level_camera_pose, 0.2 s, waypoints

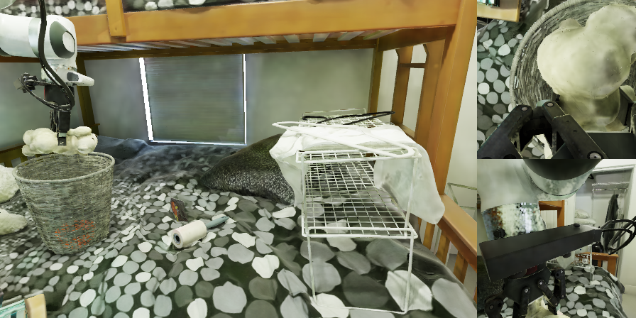R -532 196 830, -9 97 -23, -67 11 73, 57. Camera 560, -1 30 95, 100 4 0
R367549458491597477433511573057

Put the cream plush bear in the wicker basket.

R367552458492597478432511573017
